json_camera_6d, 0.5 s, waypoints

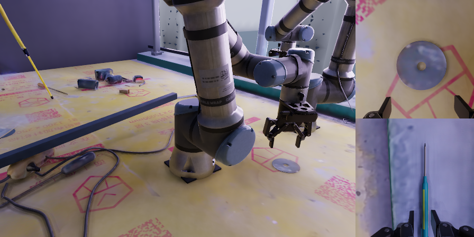R 599 -215 1477, 0 92 38, 80 -23 55, 27. L 361 97 875, 0 92 38, -100 0 -1, 87. Camera 477, 0 -92 -39
{"right": {"position": [0.599, -0.215, 1.477], "rotation": [-0.599, -0.308, 0.739, 0.801, -0.228, 0.554], "gripper": 0.027}, "left": {"position": [0.361, 0.097, 0.875], "rotation": [0.005, 0.385, -0.923, -1.000, 0.000, -0.005], "gripper": 0.087}}

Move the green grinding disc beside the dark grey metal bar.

{"right": {"position": [0.427, -0.217, 1.474], "rotation": [-0.536, -0.328, 0.778, 0.844, -0.209, 0.494], "gripper": 0.051}, "left": {"position": [0.361, 0.097, 0.875], "rotation": [0.005, 0.385, -0.923, -1.000, 0.000, -0.005], "gripper": 0.088}}
